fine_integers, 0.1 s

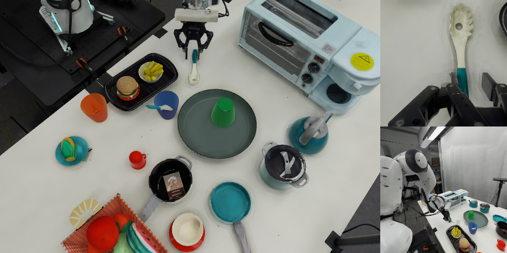R 449 168 24, 29 -40 -87, -79 -62 2, 38. Camera 910 -370 857, -30 34 -89, 75 66 0
44914,16792,2439,25454,-12325,6611,3818

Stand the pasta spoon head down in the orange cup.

45751,16894,1749,25320,-12573,6804,3839
